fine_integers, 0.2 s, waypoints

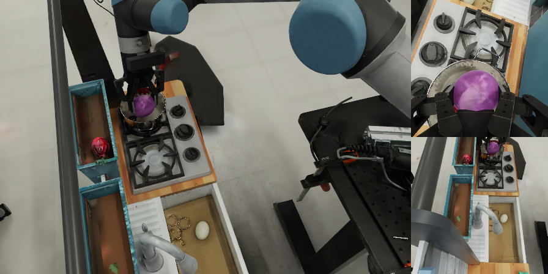R 692 -436 220, 7 43 -90, 94 27 20, 52. Camera 671 174 952, -14 -53 -84, -97 25 0
69177,-43557,21972,-16885,-23362,-5857,5243

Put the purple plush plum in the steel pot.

69512,-43377,20806,-16848,-23393,-5876,1317
